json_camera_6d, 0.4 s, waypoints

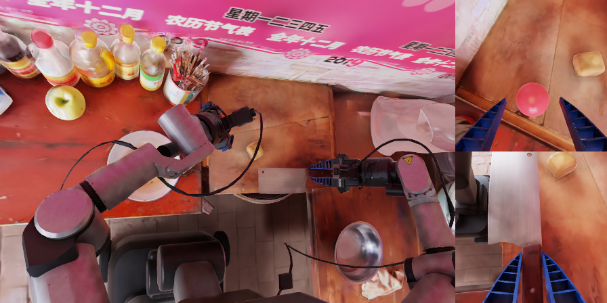R 291 73 966, -79 5 62, 2 -99 10, 28. L -9 -82 855, 28 -18 94, 41 91 6, 78. Camera 863, 34 -10 -94
{"right": {"position": [0.291, 0.073, 0.966], "rotation": [-0.618, -0.093, -0.781, 0.017, -0.994, 0.105], "gripper": 0.028}, "left": {"position": [-0.009, -0.082, 0.855], "rotation": [0.871, -0.366, -0.329, 0.405, 0.912, 0.058], "gripper": 0.078}}

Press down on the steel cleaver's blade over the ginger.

{"right": {"position": [0.291, 0.073, 0.966], "rotation": [-0.618, -0.092, -0.781, 0.017, -0.994, 0.104], "gripper": 0.000}, "left": {"position": [0.105, -0.002, 0.873], "rotation": [0.916, -0.260, -0.305, 0.274, 0.962, 0.002], "gripper": 0.078}}
